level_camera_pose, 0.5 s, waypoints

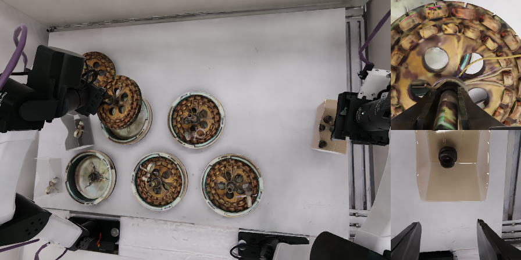R 258 571 31, 0 100 2, 99 1 -17, 45. L -354 500 139, -29 88 39, 62 -13 77, 13. Camera 698, -19 98 9, 98 19 0
R564643258500600502599501483045 L411625285471588539562487577013

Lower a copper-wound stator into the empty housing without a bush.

R564643258500600502599501483046 L407632280463590525562504578000
